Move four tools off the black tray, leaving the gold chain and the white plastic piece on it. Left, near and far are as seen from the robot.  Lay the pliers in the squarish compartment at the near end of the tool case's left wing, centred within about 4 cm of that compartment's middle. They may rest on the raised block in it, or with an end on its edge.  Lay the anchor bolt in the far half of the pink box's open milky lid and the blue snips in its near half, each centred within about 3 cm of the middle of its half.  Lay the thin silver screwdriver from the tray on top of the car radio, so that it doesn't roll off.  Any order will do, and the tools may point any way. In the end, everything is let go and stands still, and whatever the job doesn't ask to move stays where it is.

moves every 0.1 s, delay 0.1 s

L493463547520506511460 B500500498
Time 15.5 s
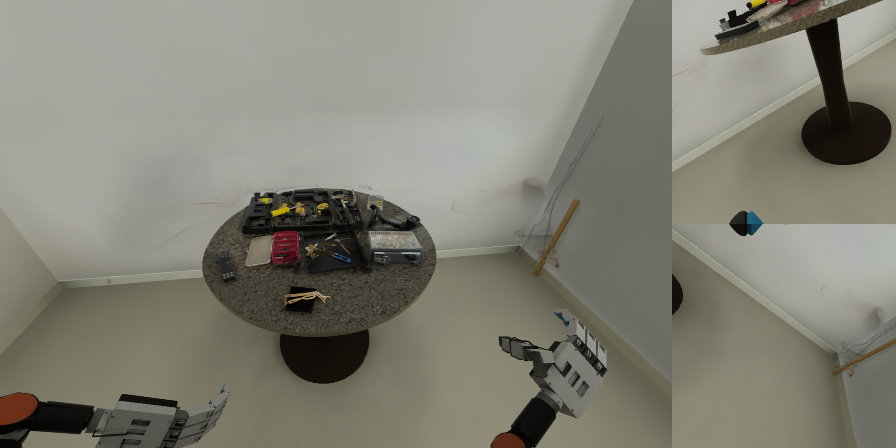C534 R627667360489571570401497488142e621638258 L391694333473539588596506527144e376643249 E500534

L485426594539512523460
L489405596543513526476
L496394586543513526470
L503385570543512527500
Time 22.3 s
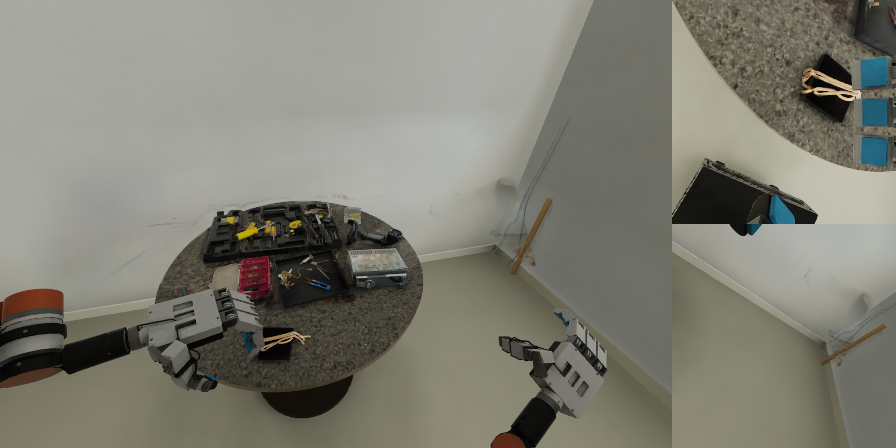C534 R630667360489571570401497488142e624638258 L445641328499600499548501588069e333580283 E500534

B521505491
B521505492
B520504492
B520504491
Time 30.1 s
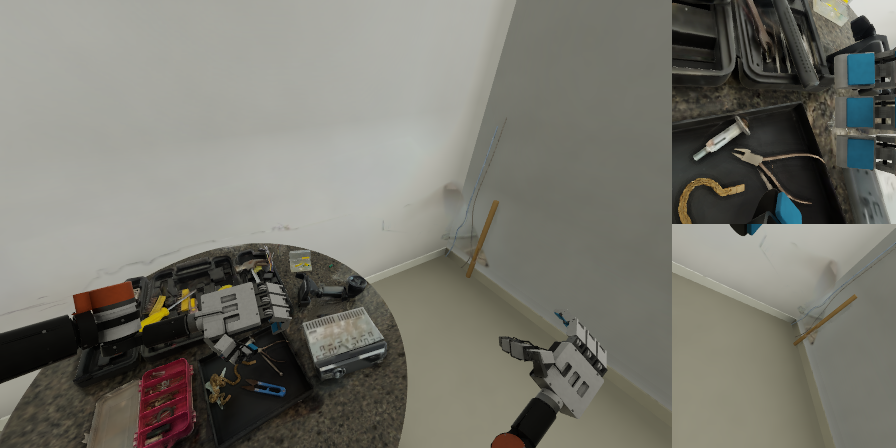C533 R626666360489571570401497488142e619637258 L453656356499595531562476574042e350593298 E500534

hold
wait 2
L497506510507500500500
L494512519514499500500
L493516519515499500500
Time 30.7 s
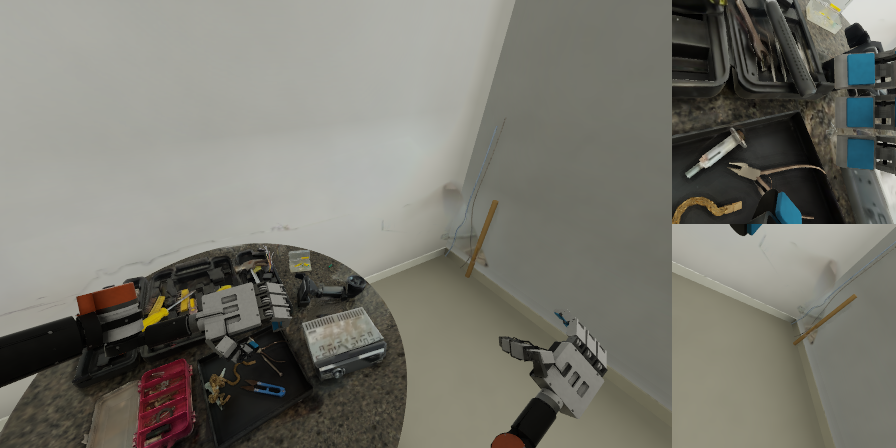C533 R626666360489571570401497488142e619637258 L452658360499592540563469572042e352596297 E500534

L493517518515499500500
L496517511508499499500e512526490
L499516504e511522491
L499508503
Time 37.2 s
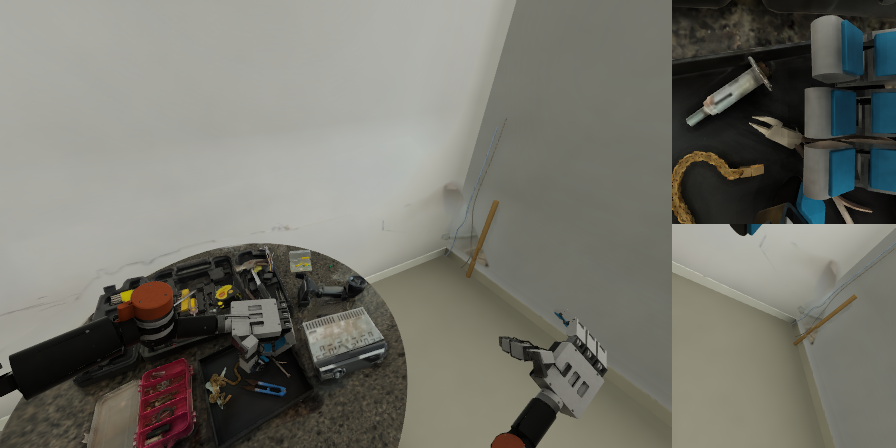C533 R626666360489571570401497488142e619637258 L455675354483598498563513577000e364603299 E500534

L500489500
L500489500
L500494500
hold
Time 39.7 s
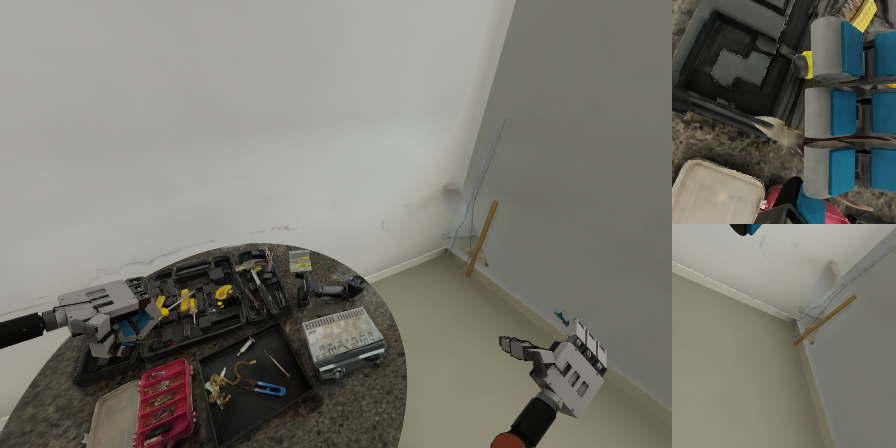C533 R626666360489571570401497488142e619637258 L375652349484598487513515598000e315574261 E500534

L450511500498491500500
L462508500498493500500
L473505501500495500500
L486503500
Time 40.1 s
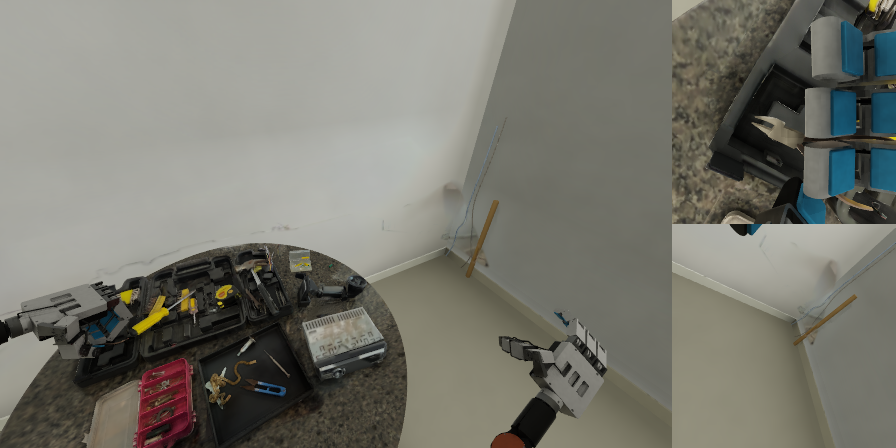C533 R626666360489571570401497488142e619637258 L357655349486598484502516599000e313574256 E500534

L497501499
hold
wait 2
L501507500500501500500
L502514501
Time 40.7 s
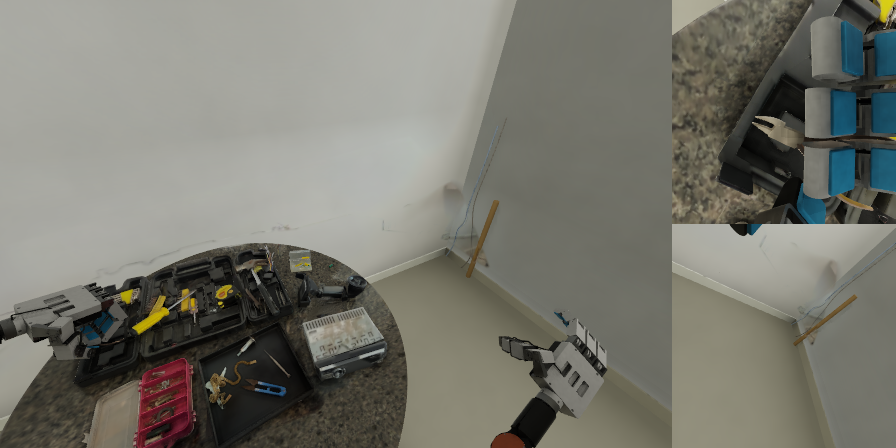C533 R626666360489571570401497488142e619637258 L354656349486598484500516599000e313574256 E500534

L503517501500502500500
L503517500
L502516500500502500500
L502516500
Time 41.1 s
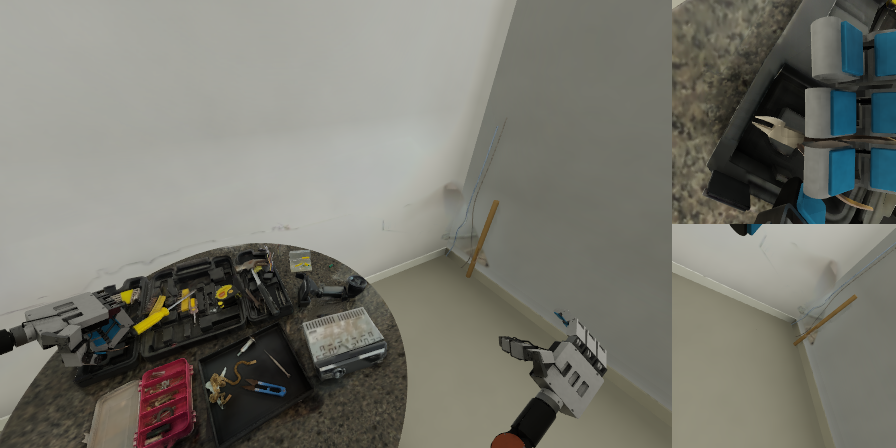C533 R626666360489571570401497488142e619637258 L355663349485598485503516599000e314579258 E500534

L502509500
L501502499
hold
hold
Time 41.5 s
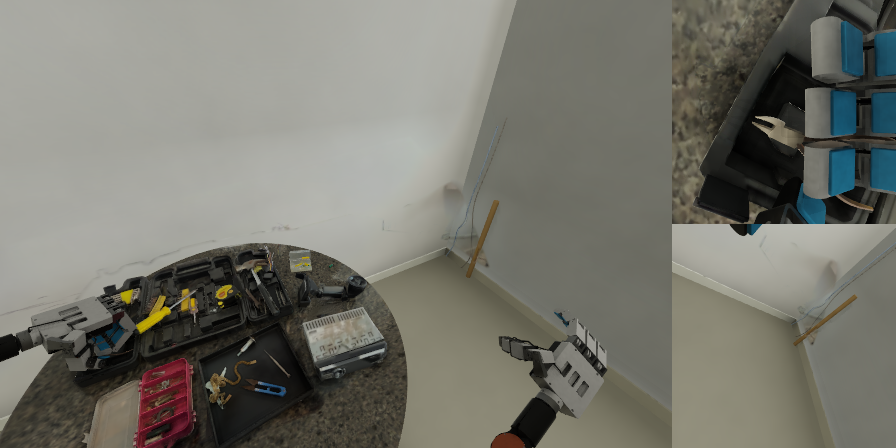C533 R626666360489571570401497488142e619637258 L356667349485598485504516599000e315582258 E500534

hold
L497498497498500501514
L495496493496500502509
L493493490497500502513
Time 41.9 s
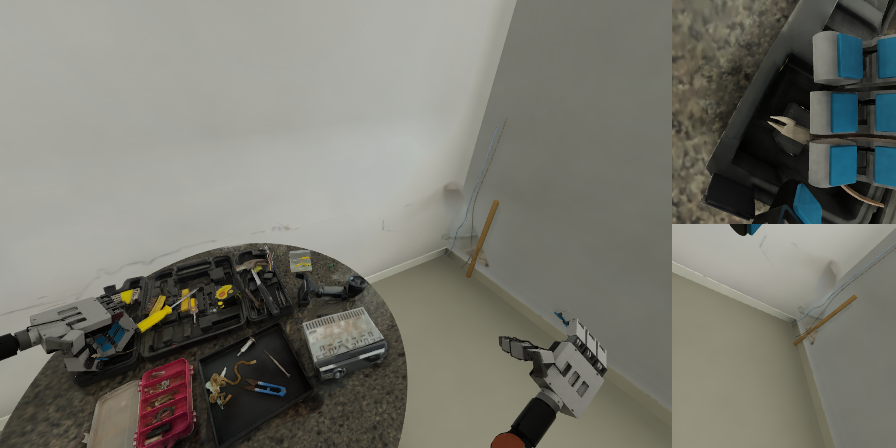C533 R626666360489571570401497488142e619637258 L355666348484597482504519598006e314580258 E500534

L491492487497500502509
L493494490496500503515
L495495494497500503512
L496495494497500503517
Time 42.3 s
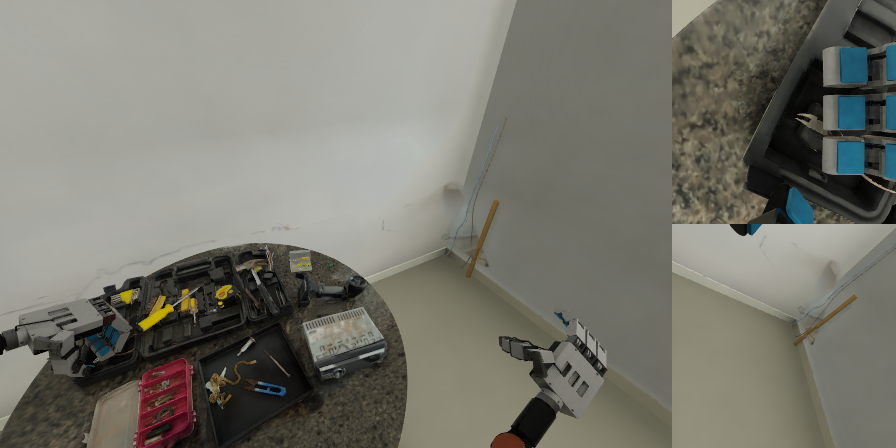C533 R626666360489571570401497488142e619637258 L352663344481595477503524597023e313575256 E500534

L495495493496500503513
L495494494497500503517
L495494494497500503513
L496494494497500503515
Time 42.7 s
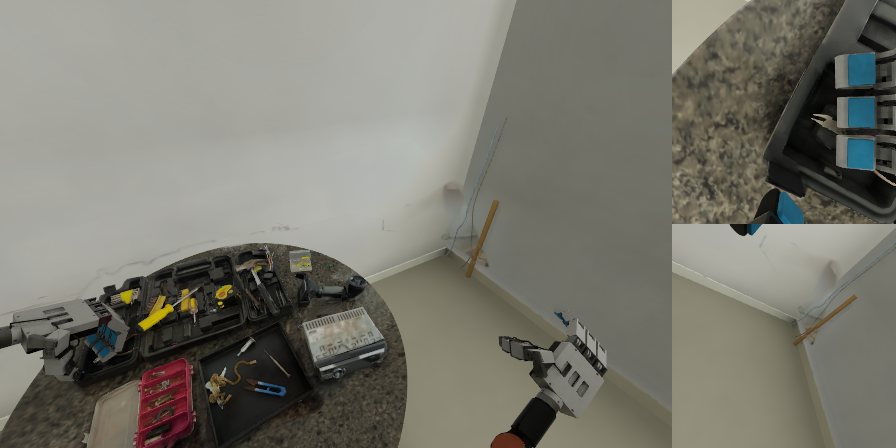C533 R626666360489571570401497488142e619637258 L350661341477593471501530595045e313571255 E500534

L497494496497500502511
L498495497498500501508
L498497498500500501505
L498488499502500499500
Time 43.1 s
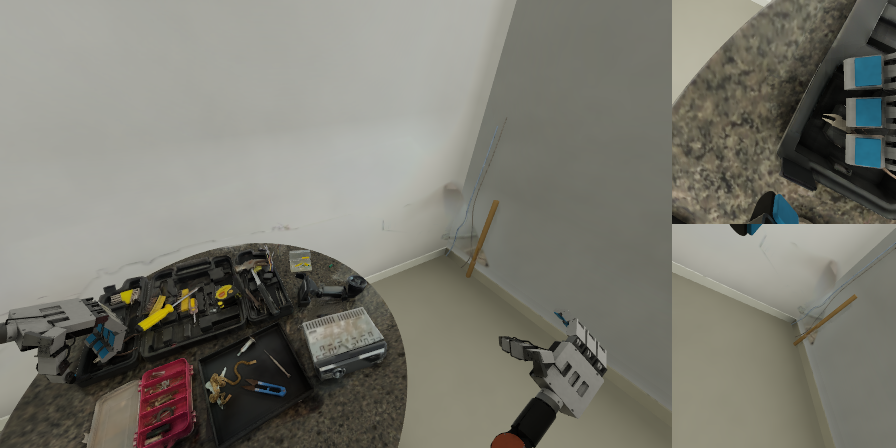C533 R626666360489571570401497488142e619637258 L349659339475591468500533594058e312568254 E500534

L499479499503500497500
L499478499503500498500
L499479499504500498500
L499489500
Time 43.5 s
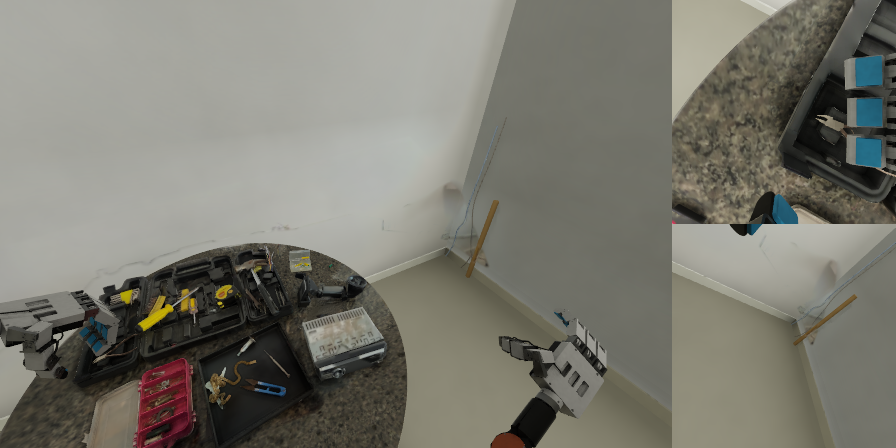C533 R626666360489571570401497488142e619637258 L349651338478593472502529596059e312564251 E500534

L499498500
hold
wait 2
L512499500501501500500
L525499500502502499500
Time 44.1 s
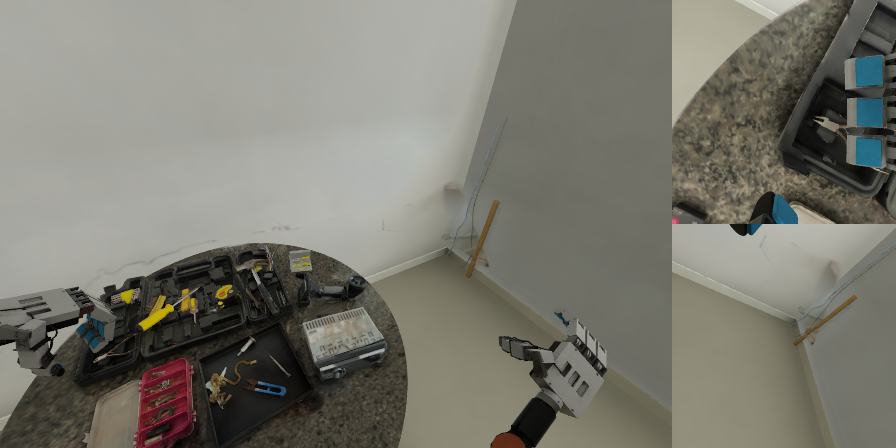C533 R626666360489571570401497488142e619637258 L350649338478594474502527596059e311563250 E500534

L538499500503503498500
L548499501503503498500
L551499501504504498496
L552498501505504498495
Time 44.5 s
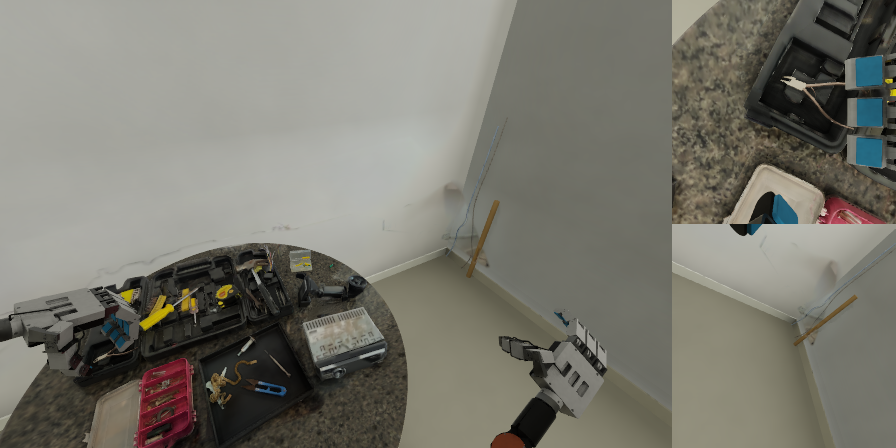C533 R626666360489571570401497488142e619637258 L367649338481596478506523597060e312565253 E500534

L552498500504503498495
L554497501504504499500e510493533
L553497501504504498500
L554503499503503497500
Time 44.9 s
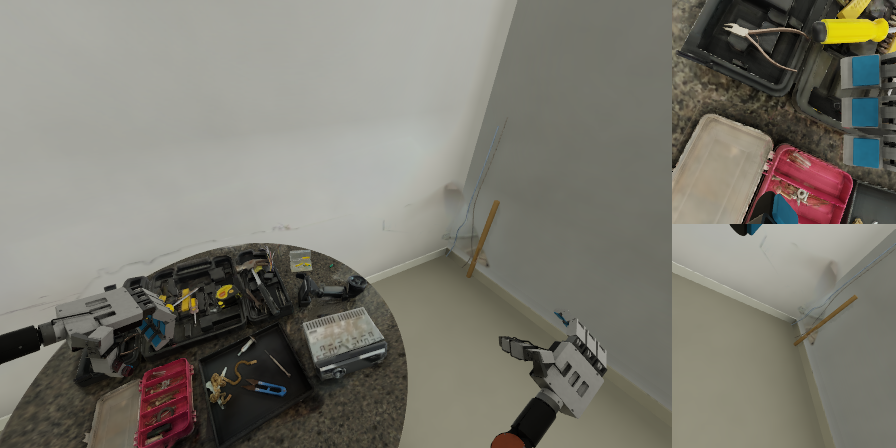C533 R626666360489571570401497488142e619637258 L389648339483598487512515598053e316563265 E500534

L553506498504504498494
L552508497504504498494
R499497500 L552508494503505498500
L553511495503504497500
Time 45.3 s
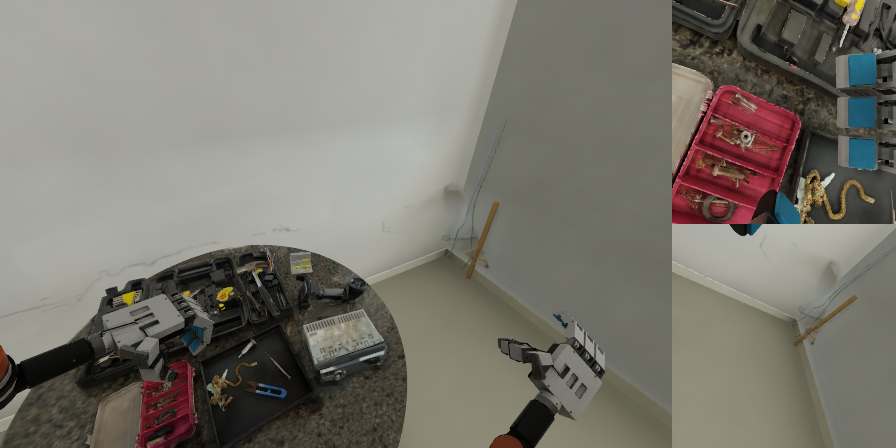C534 R629668358490571570401497489142e620637257 L415654339485599494518509598045e328569283 E500534

R501503500 L552511495504503497496
R500503500 L551511495504504498500
L552512495503504498500
L553512496503503497500e531538512
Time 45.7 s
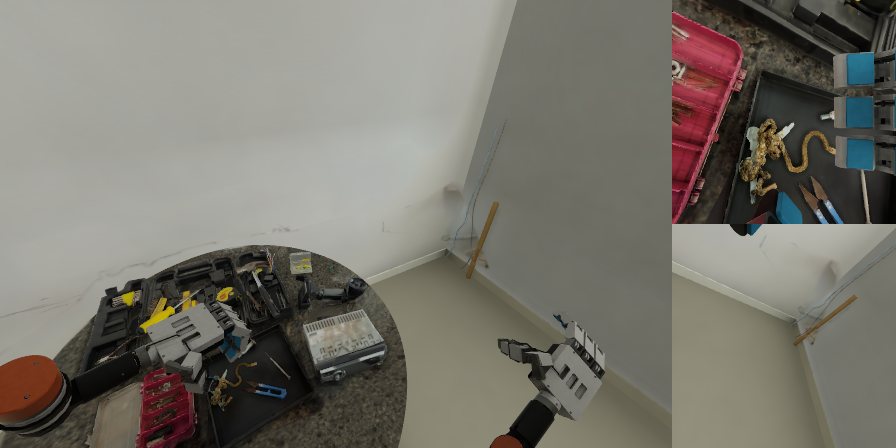C534 R629669359490571570401497489142e620637257 L437659338489599501523502597041e340582294 E500534

L542516497503503497495e525538504
L531521498503503497495
L519523499502502499500
L511524499501501499500
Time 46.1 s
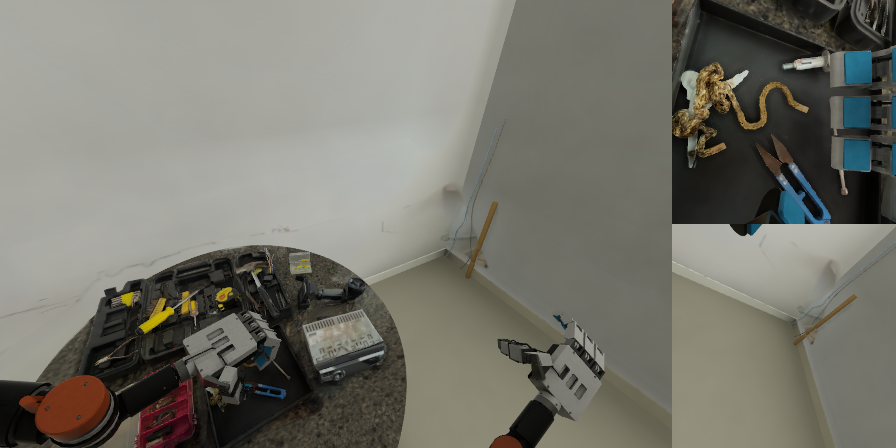C534 R629669358490571570401497489142e619637257 L453666337492599507527496596035e351596296 E500534

L505513500
L501504499
hold
hold
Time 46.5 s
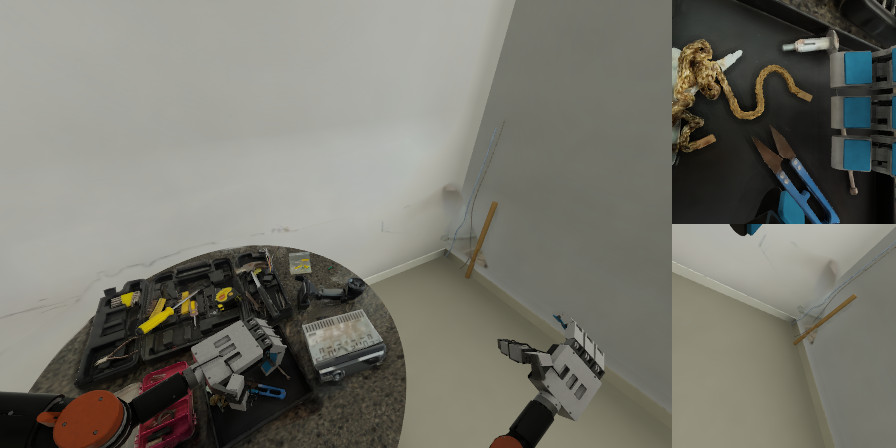C534 R629669359490571570401497489142e619637257 L455671337493599508528495596036e353601295 E500534

L500504500
L500508500
L500509500
L501509501
L501509501
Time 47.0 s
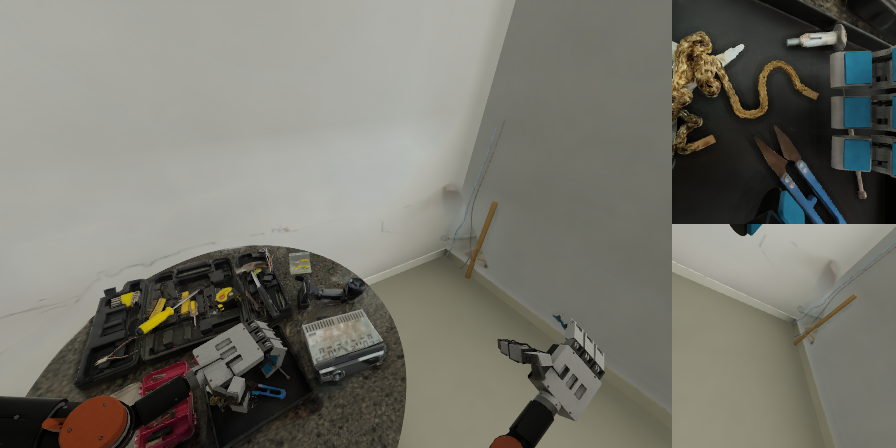C534 R629669359490571570401497489142e619637257 L455674337493599508528495596036e354603294 E500534

L500509500
L500505500501501500492
L500501500501501500492
Le502497504
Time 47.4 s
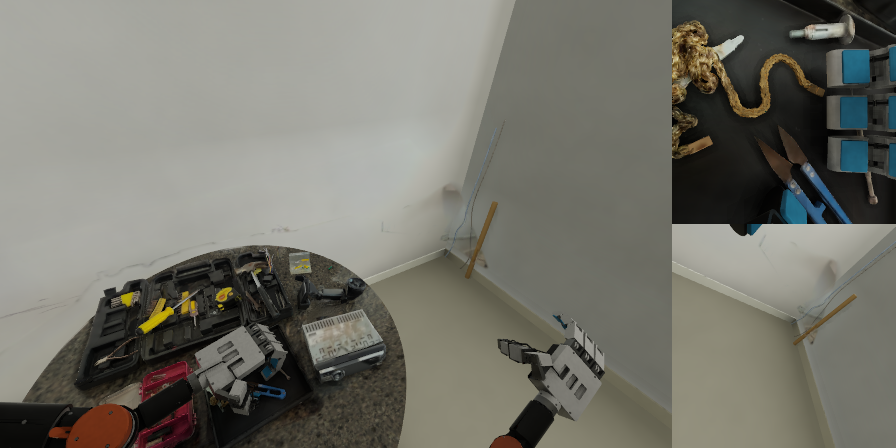C534 R629669359490571570401497489142e619637257 L455677338493599509529494596027e355605293 E500534

Le502496504
hold
L500501500500500500496
L500503500500500500495
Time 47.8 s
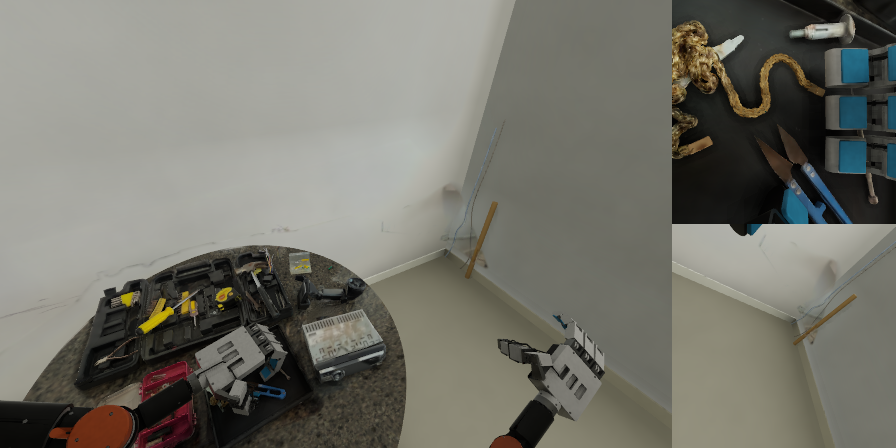C534 R629669359490571570401497489142e619637257 L455677338493599509529494596026e355605294 E500534

L500503500500500500493
L500503499
L500503500500500500496
L500503500499500500495
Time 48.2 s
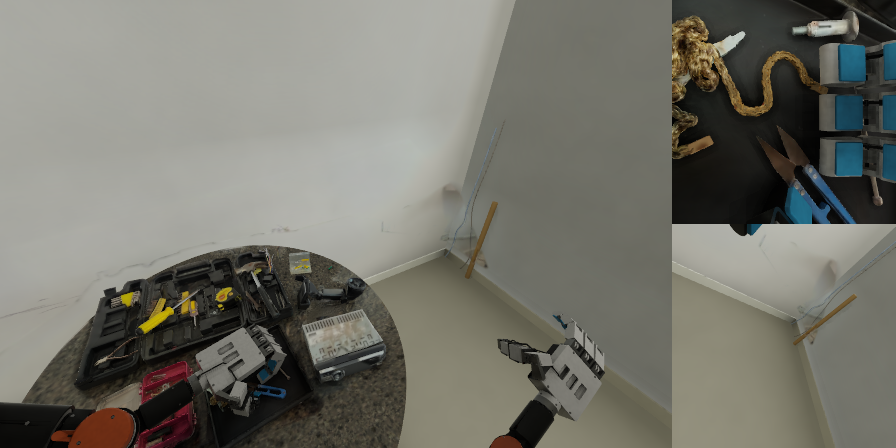C534 R629669359490571570401497489142e619637257 L455678338494599509529494596015e355606293 E500534

hold
hold
hold
hold
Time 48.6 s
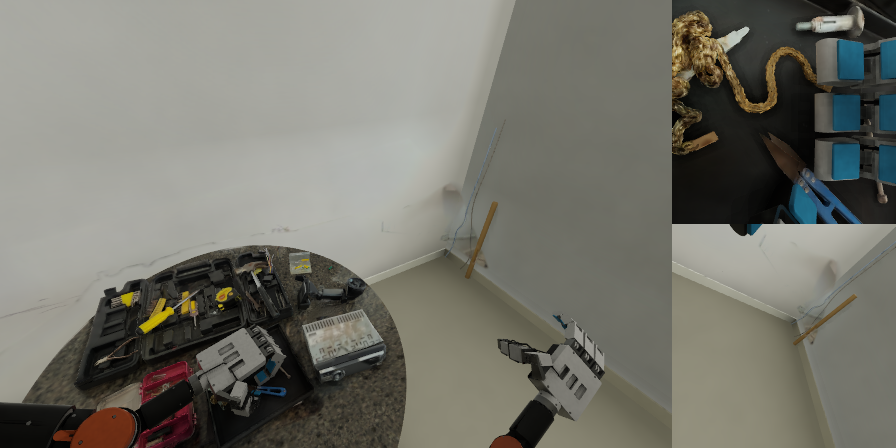C534 R629669359490571570401497489142e619637257 L456679337494599508529494596010e356605294 E500534

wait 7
L500490500
L500479500
L497475500
L495475499
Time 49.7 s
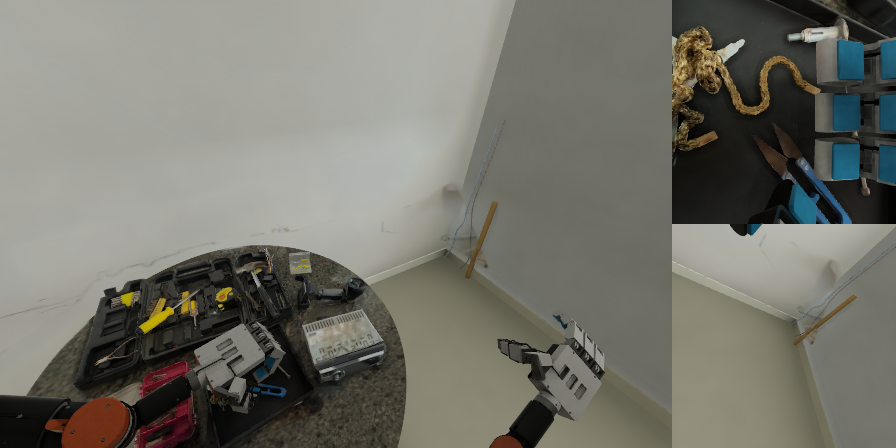C534 R629669359490571570401497489142e619637257 L455673337493599508529495596010e354602295 E500534

L487478495501502500500
L479479492502504499500
L467484487502506499500
L457488482502508499500e461477478
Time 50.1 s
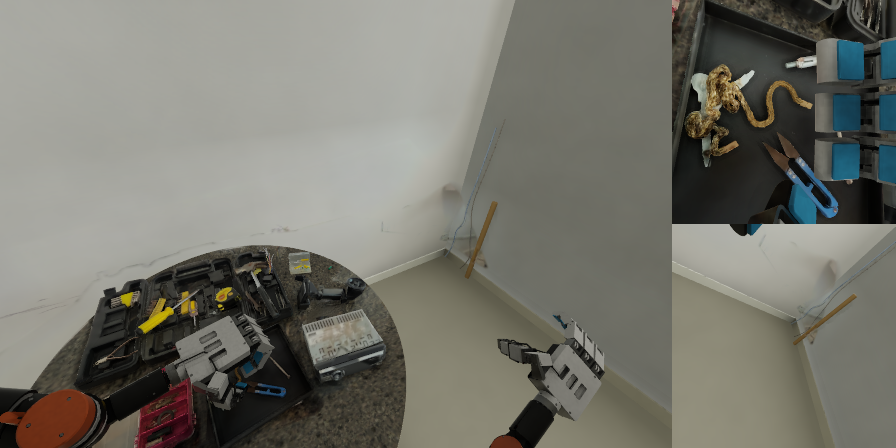C534 R629669359490571570401497489142e619637257 L449663334495599510533492594010e345593293 E500534

L451493482503507500500e463476474
L452494481503507500500
L453497480502507500500
L455500481502508500500
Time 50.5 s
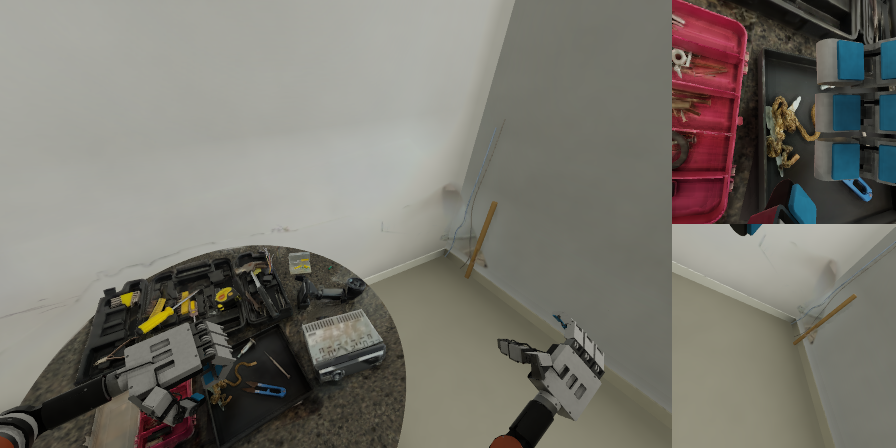C534 R629669359490571570401497489142e619637257 L429659326499599513544488589010e330584283 E500534

L458502483502508499500
L462504485503507499500
L465507484502506500500
L466508484501506500500
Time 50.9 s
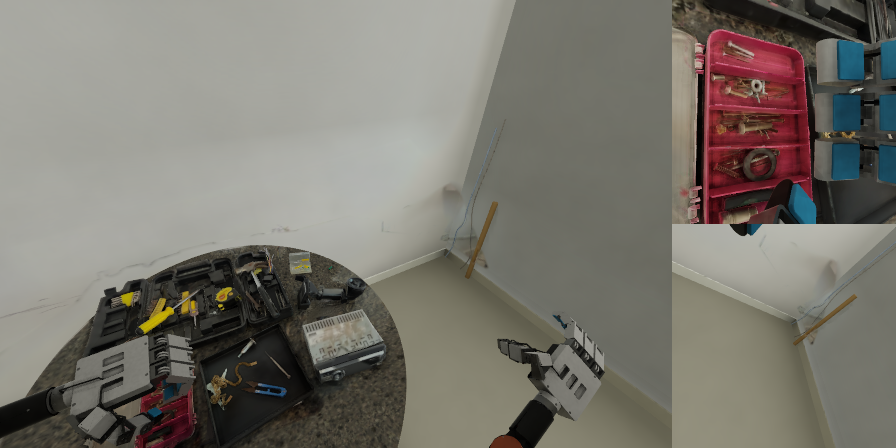C534 R629669359490571570401497489142e619637257 L412660319503599517554484583010e324577277 E500534

L466509484501506499500
L466511484502506499500
L467511484502507500500
L467511484501507499500
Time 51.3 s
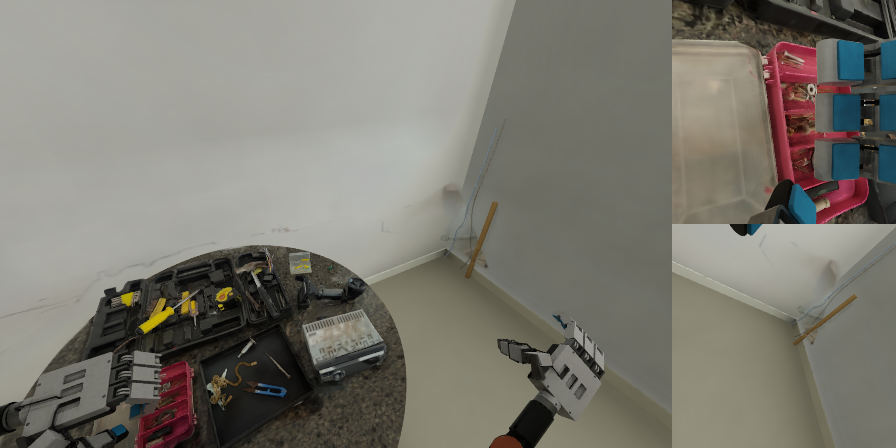C534 R629669359490571570401497489142e619637257 L396663313506598520561481577010e322577275 E500534

L473509487501505499500
L478508488500504500500
L489504493
L498501498
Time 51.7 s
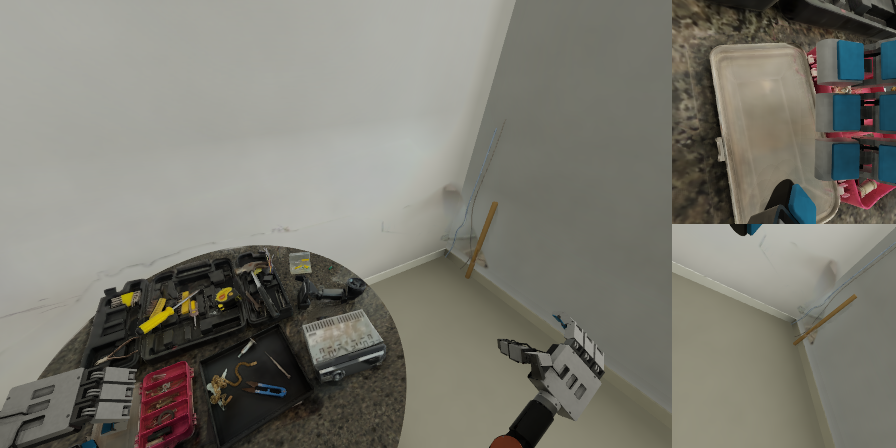C534 R629669359490571570401497489142e619637257 L386667308508598521566479573010e323580275 E500534

hold
hold
hold
hold
hold
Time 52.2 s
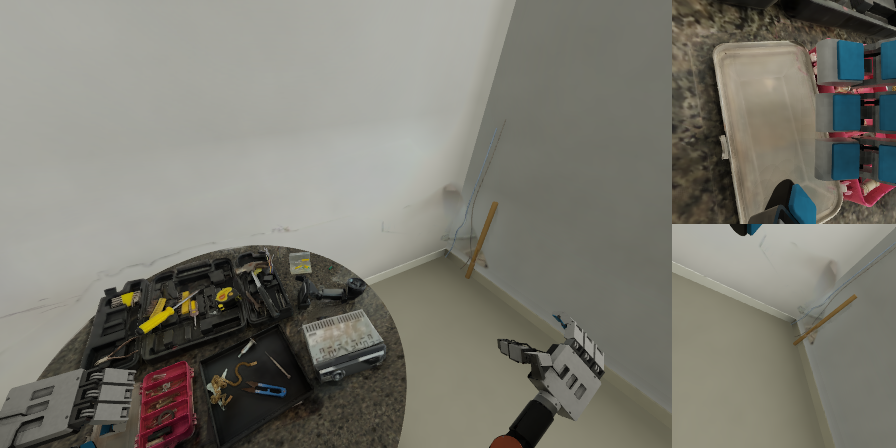C534 R629669359490571570401497489142e619637257 L385667308508598520566480572010e323580275 E500534

hold
L512497505500498500500
L525494510499496501500
L537490515498494501500
L546488519497492501500
L549488520497491501506
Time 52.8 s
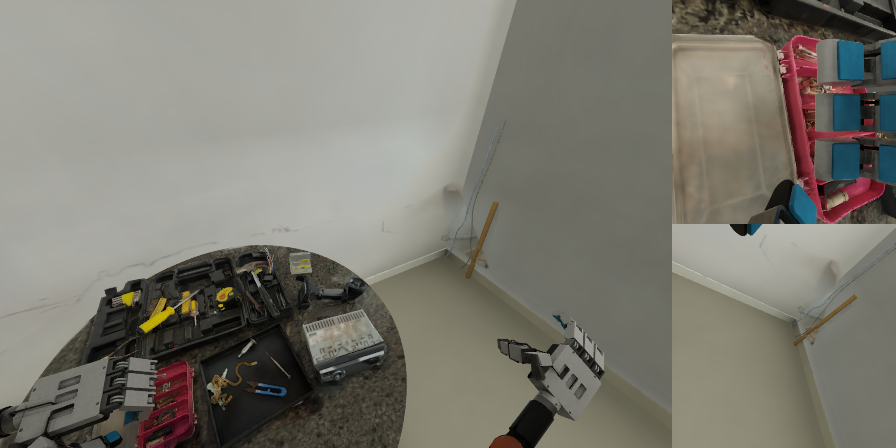C534 R629669359490571570401497489142e619637257 L398665312504598518560483578010e323578276 E500534

L550488521498491501506
L551491520497491501508
L552494519496491500506
L552497519497492500507
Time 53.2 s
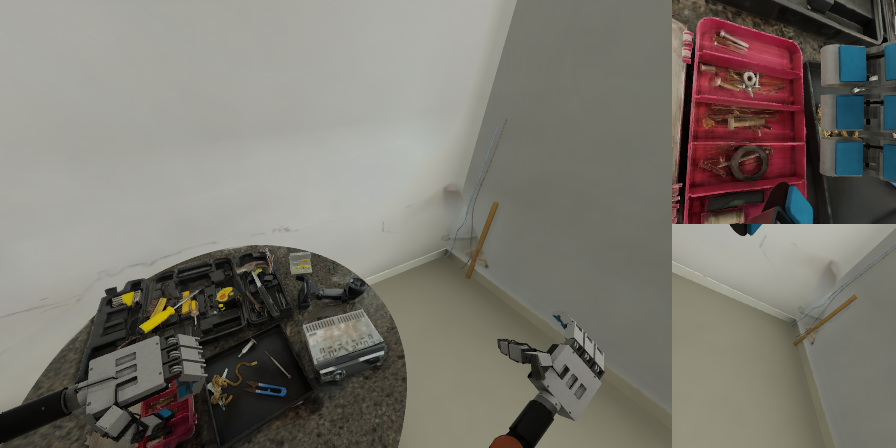C533 R627668361489571570401497488142e619636259 L419660322499599515548488587018e326580278 E500534

L553500519497492500505
L552501520496492500507
L552504520496492500506
L549507517497492500507
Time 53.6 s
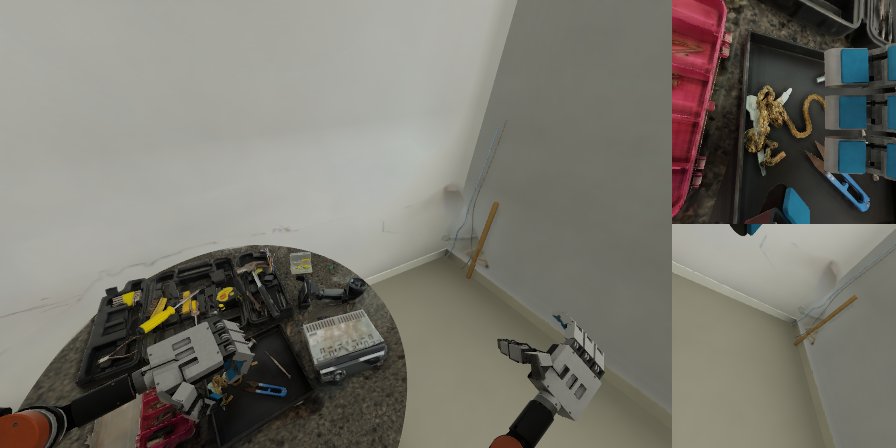C533 R627668361489571570401497488142e619636259 L441662331495599510536493593026e338590287 E500534

L544511515497492501505
L531516510498494501505
L520518505498496500500
L509512502
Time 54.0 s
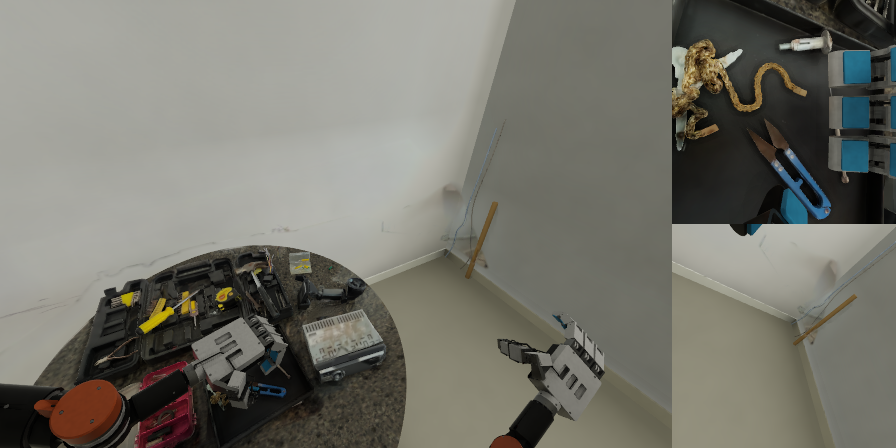C534 R629669358490571570401497489142e619637257 L457669337492600505527497596032e354599297 E500534

L503502500
hold
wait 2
L499504500
L499509501
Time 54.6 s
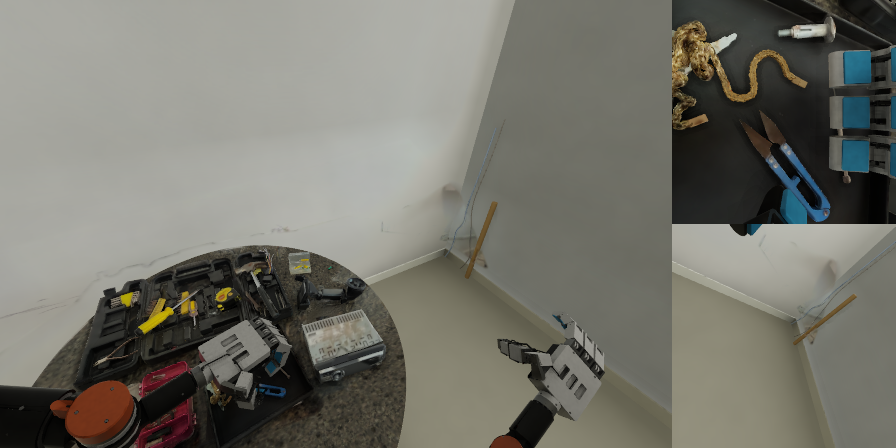C534 R629669359490571570401497489142e619637257 L459671337492600504525498597032e357601297 E500534

L500510501
L500510500
L499510500
L499510501
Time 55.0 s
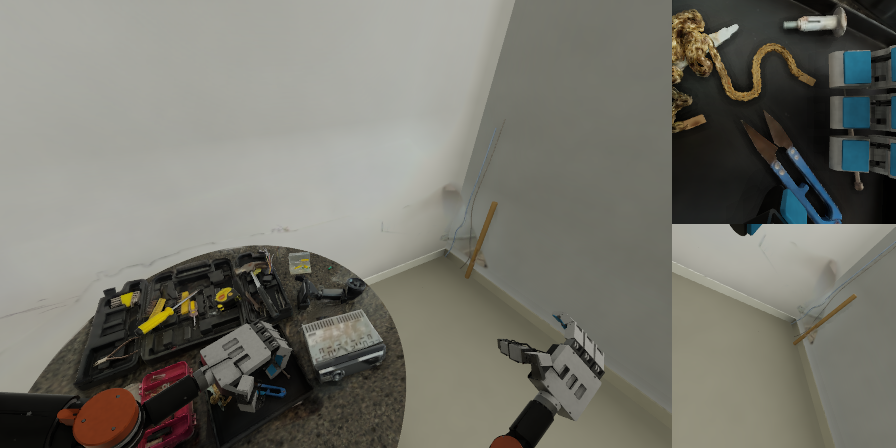C534 R629669359490571570401497489142e619637257 L458675337492600504525498597032e357604295 E500534

L500506500501500500494
L500501499501500500494
Le502497503
Le502496504
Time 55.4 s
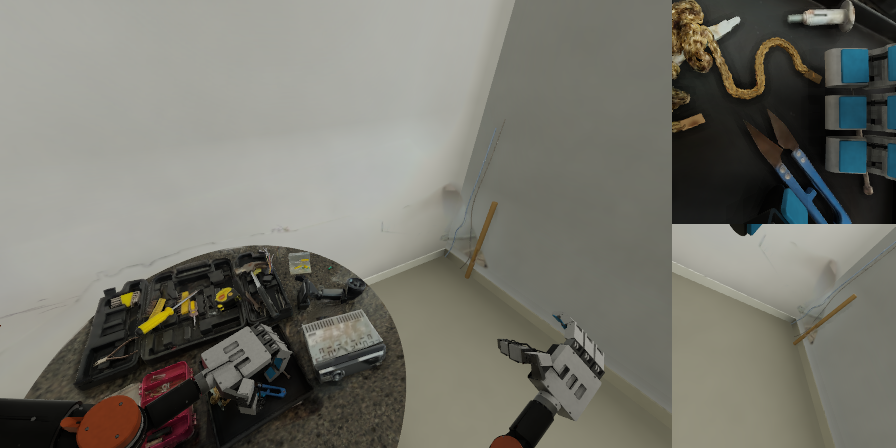C534 R629669359490571570401497489142e619637257 L458677337493600505525497597026e358606295 E500534

hold
hold
L500501500500500500495
L500503500
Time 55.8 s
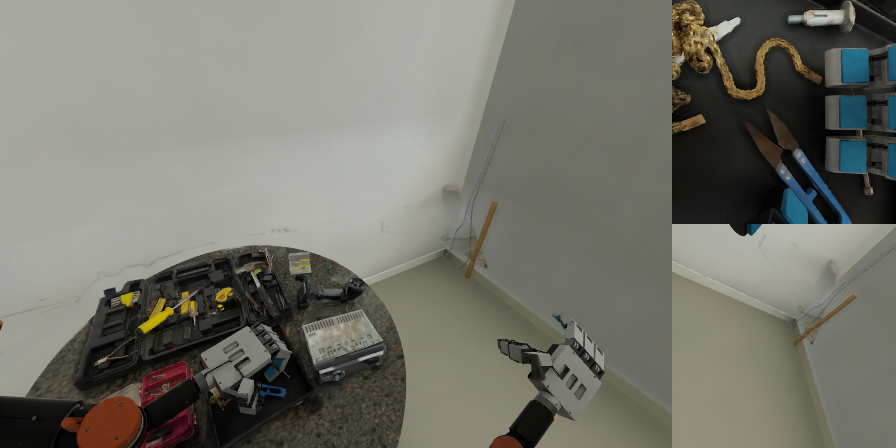C534 R629669359490571570401497489142e619637257 L458677337492600505525497597026e358605295 E500534

L500503500500500500495
L500503500
L500503500500500500495
L500504500500500500495
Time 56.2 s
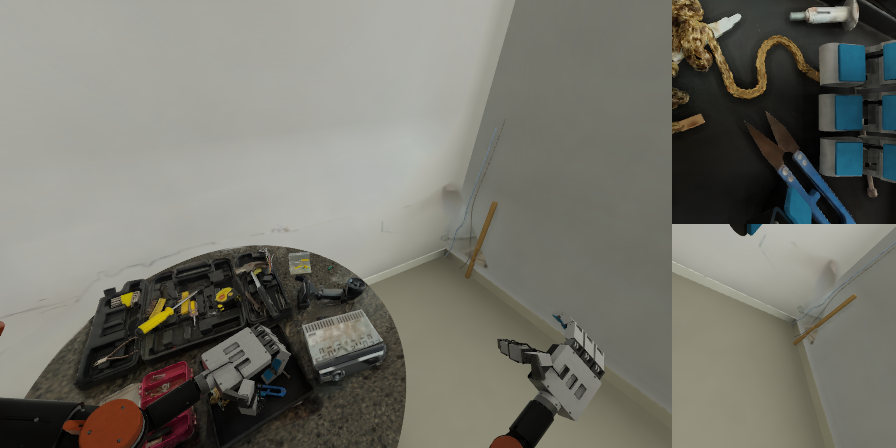C534 R629669359490571570401497489142e619637257 L458678337493600505525497597014e358606295 E500534

L500503500
L499501500
L500500500 B500500500
L500500500
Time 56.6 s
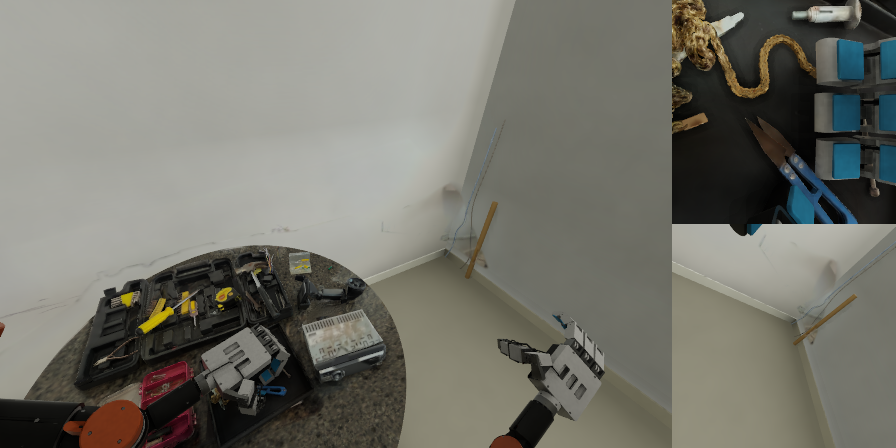C534 R629669359490571570401497489142e619637257 L458678337493600505525497597011e358606295 E500534

hold
hold
hold
L500498500
L500495500
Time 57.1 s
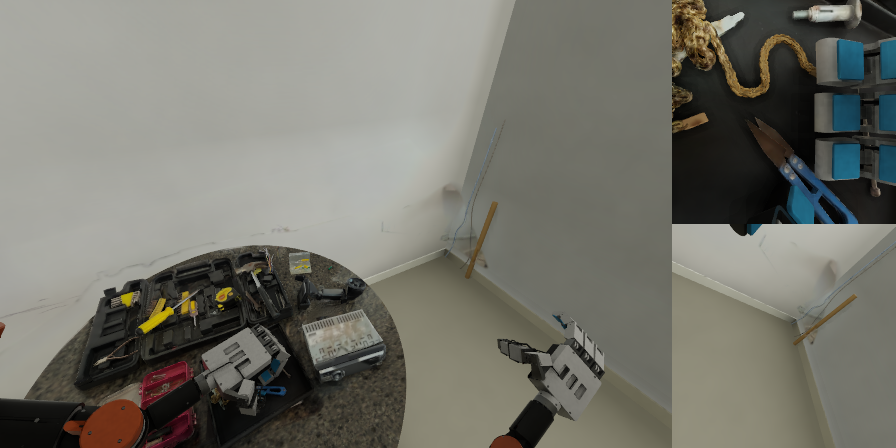C534 R629669359490571570401497489142e619637257 L458678337493600505525497597010e358606295 E500534

L500494500
L500494500
L500496501
hold
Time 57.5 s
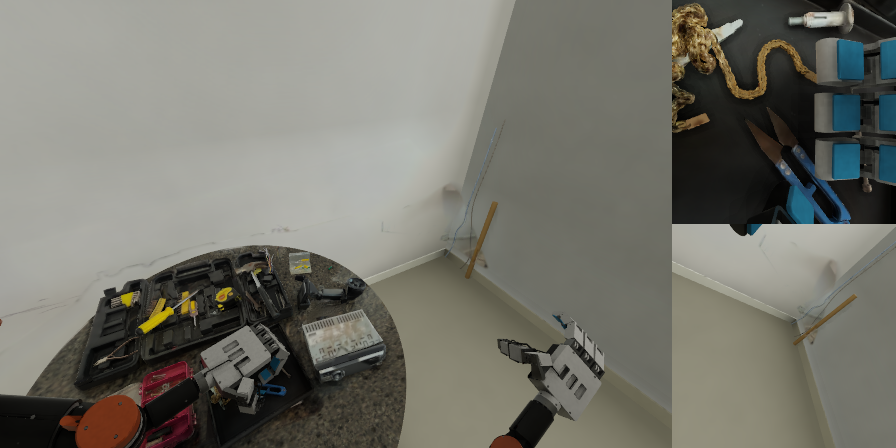C534 R629669359490571570401497489142e619637257 L458676337493600505525497597011e358604296 E500534

hold
hold
L498500500500497498523
L496499501500494496523
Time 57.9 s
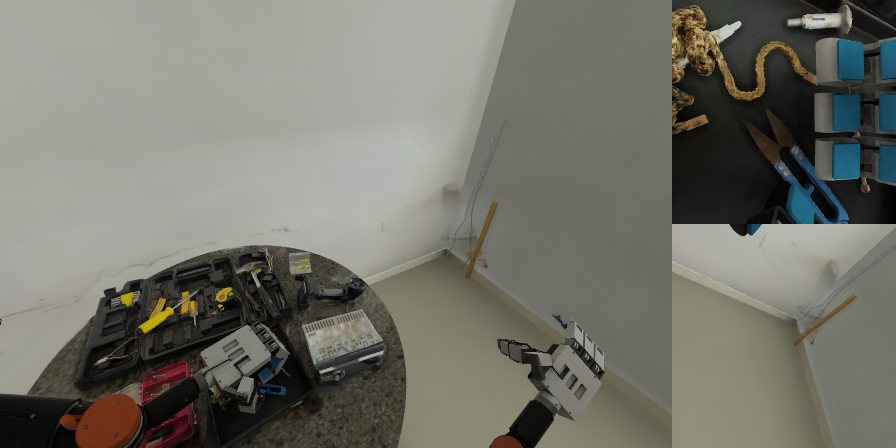C534 R629669359490571570401497489142e619637257 L458676338493600505524496597016e358604295 E500534

L496499500500496497510
L496500500
L497502500
L499504500
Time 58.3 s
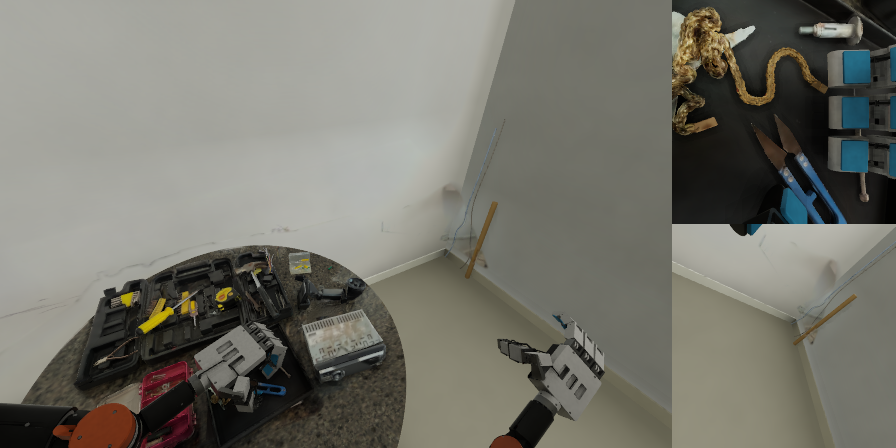C534 R629669359490571570401497489142e619637257 L456676338496600505520496598030e357606293 E500534

L500504500500500500495
L501503500500500500495
L501502500500500500491e504497504
L500501500500500500494e503496505
